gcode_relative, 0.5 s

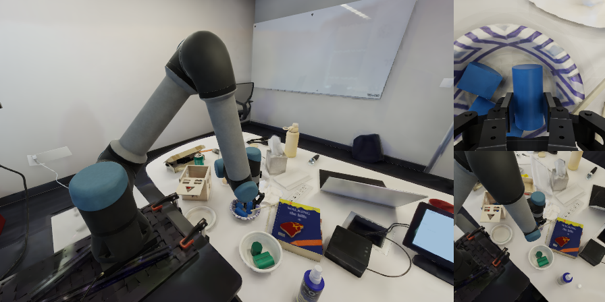R 494 -91 47, 1 0 -100, 53 -85 0, 27. Camera -24 -466 663, 63 63 -45, 70 -71 -2

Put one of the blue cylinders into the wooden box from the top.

G91 G1 X-0.1 Y-0.5 Z16.3 A0.0 B0.0 C0.0 S0.0
